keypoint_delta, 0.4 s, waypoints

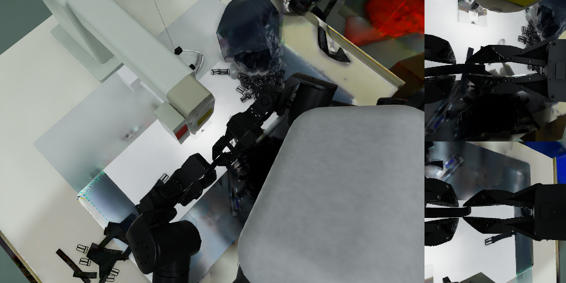R 17 790 140, -52 71 -48, -68 0 73, 17. L -6 801 116, 48 77 43, 68 -1 -74, 17. Camera 916, 0 97 24, 100 0 0

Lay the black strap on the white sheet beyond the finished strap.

R501500500509501490490501511 L494501499488501511511501486
